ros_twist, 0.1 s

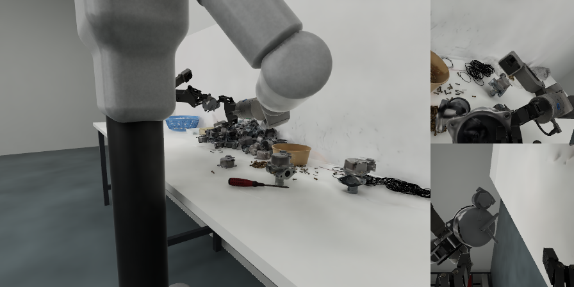R 324 142 190, 5 99 -13, 19 -14 -97, 72. L 303 220 239, 61 -79 -6, -52 -45 72, 5. Camera -156 -636 259, 49 85 -19, 86 -50 0

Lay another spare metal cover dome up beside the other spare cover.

right_twist: {linear: {x: 0.000, y: 0.001, z: 0.005}, angular: {x: 0.13, y: 0.04, z: 0.01}}
right_gripper: {position: 0.072}
left_twist: {linear: {x: -0.007, y: -0.022, z: 0.013}, angular: {x: -0.13, y: -0.03, z: -0.01}}
left_gripper: {position: 0.000}
